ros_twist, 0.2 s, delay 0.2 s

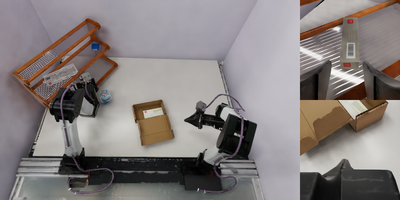R 233 -237 86, 30 91 -29, 95 -31 0, 0. L 472 348 59, 89 45 -10, 45 -89 -2, 50. Camera -184 1 969, 52 -4 -85, 0 -100 5

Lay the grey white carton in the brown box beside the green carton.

right_twist: {linear: {x: 0.000, y: 0.000, z: 0.000}, angular: {x: 0.00, y: 0.00, z: 0.00}}
right_gripper: {position: 0.000}
left_twist: {linear: {x: 0.017, y: 0.006, z: -0.016}, angular: {x: 0.00, y: 0.00, z: 0.00}}
left_gripper: {position: 0.051}
